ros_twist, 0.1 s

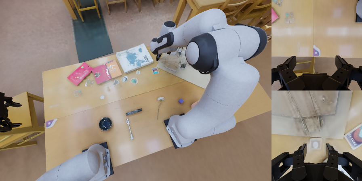R 577 -392 47, 0 0 -100, -74 67 0, 42. L 317 497 340, 0 -1 -100, -100 1 0, 85. Camera 89 -1 862, 30 -11 -95, -33 -95 1

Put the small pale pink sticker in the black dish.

right_twist: {linear: {x: 0.005, y: 0.007, z: -0.020}, angular: {x: 0.00, y: 0.00, z: 0.00}}
right_gripper: {position: 0.042}
left_twist: {linear: {x: 0.000, y: 0.000, z: 0.000}, angular: {x: 0.00, y: 0.00, z: 0.00}}
left_gripper: {position: 0.085}
